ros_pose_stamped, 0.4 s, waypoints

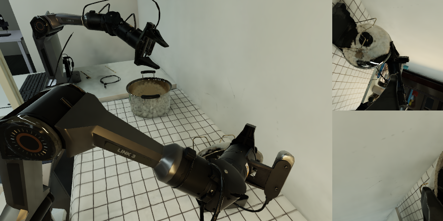R 503 -328 200, 77 54 -35, -30 -18 -94, 6. L 380 -15 351, 51 -79 -35, 34 -18 92, 69. Camera 200 -592 534, 28 79 -54, 94 -33 0
right_pose: {position: {x: 0.5031, y: -0.3282, z: 0.1995}, orientation: {x: -0.724, y: 0.387, z: -0.258, w: 0.510}}
right_gripper: {position: 0.0063}
left_pose: {position: {x: 0.3805, y: -0.0146, z: 0.3515}, orientation: {x: 0.762, y: 0.305, z: 0.111, w: 0.561}}
left_gripper: {position: 0.0693}

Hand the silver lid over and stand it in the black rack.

right_pose: {position: {x: 0.5016, y: -0.3269, z: 0.1904}, orientation: {x: -0.724, y: 0.383, z: -0.256, w: 0.514}}
right_gripper: {position: 0.0000}
left_pose: {position: {x: 0.3803, y: -0.0146, z: 0.3516}, orientation: {x: 0.762, y: 0.304, z: 0.111, w: 0.561}}
left_gripper: {position: 0.0699}
